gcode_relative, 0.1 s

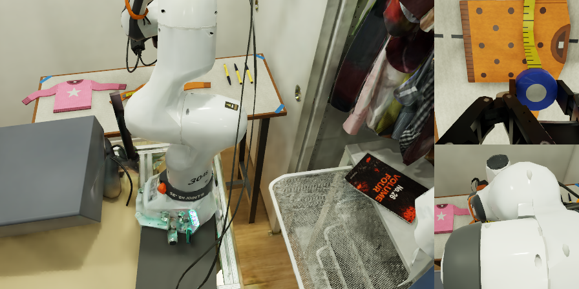R 537 98 63, 0 0 -100, 99 16 0, 48. Camera -564 -47 932, 65 -2 -76, -3 -100 0

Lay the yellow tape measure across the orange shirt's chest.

G91 G1 X1.6 Y-10.4 Z-10.4 A0.0 B0.0 C0.0 S8.1
